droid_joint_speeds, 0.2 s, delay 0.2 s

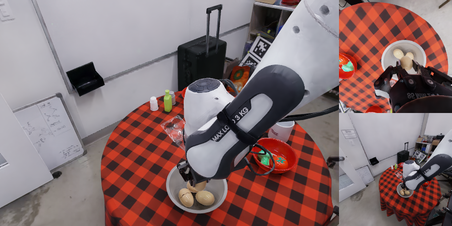R joints 30 37 -13 -121 17 155 28, 542 152 128, -2 0 -100, 41 91 -1, 44. Camera 288 468 721, 60 -50 -63, -67 -74 -4

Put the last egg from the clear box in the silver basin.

[-0.02, 0.11, 0.05, 0.04, 0.06, 0.05, 0.00, 0.96]
